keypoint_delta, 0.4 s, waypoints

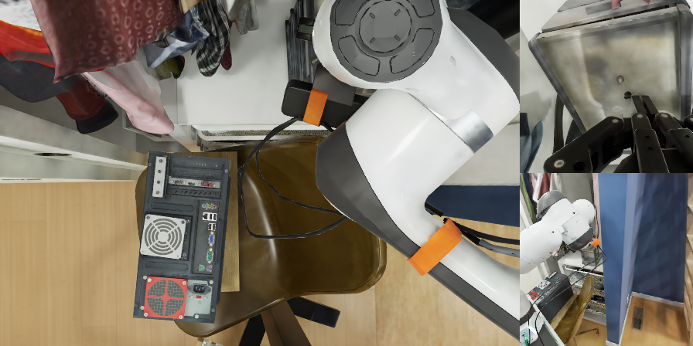R 166 557 210, 20 92 33, -97 13 22, 6. Camera 731, 8 100 2, 100 -8 0

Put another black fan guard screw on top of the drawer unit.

R499496498496501501507500499
